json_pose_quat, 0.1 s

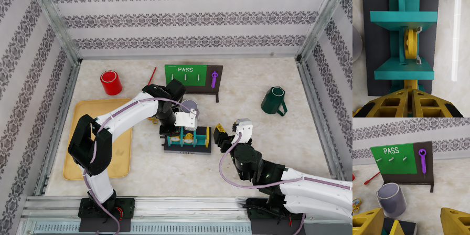R 233 -130 204, 96 21 -16, 18 -97 -16, 55. L 257 52 117, -2 -25 -97, -100 4 1, 4. Camera -185 17 963, 51 3 -86, 1 -100 -3
{"right": {"position": [0.233, -0.130, 0.204], "rotation": [0.121, -0.761, -0.019, -0.637], "gripper": 0.055}, "left": {"position": [0.257, 0.052, 0.117], "rotation": [0.095, 0.687, -0.715, 0.085], "gripper": 0.004}}

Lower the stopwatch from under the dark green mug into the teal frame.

{"right": {"rotation": [0.120, -0.762, -0.020, -0.637], "gripper": 0.054}, "left": {"position": [0.259, 0.049, 0.115], "rotation": [0.099, 0.685, -0.717, 0.083], "gripper": 0.000}}
